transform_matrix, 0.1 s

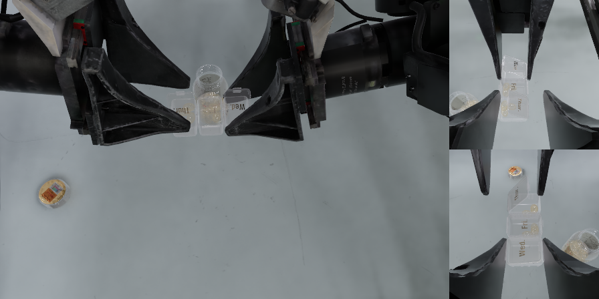R 313 -28 149, 2 97 -24, 100 -2 0, 38. L 303 26 187, -2 -97 -22, -100 1 2, 47. Camera 96 -14 459, 48 0 -88, -6 -100 -3
right matrix: 0.006 1.000 0.015 0.313 0.240 -0.016 0.971 -0.028 0.971 -0.002 -0.240 0.149; gripper: 0.038
left matrix: 0.020 -1.000 -0.017 0.303 -0.222 0.013 -0.975 0.026 0.975 0.023 -0.222 0.187; gripper: 0.047

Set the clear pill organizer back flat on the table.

right matrix: 0.001 1.000 0.007 0.312 0.231 -0.007 0.973 -0.027 0.973 0.000 -0.231 0.150; gripper: 0.000
left matrix: 0.012 -1.000 -0.013 0.323 -0.207 0.010 -0.978 0.026 0.978 0.015 -0.206 0.195; gripper: 0.040
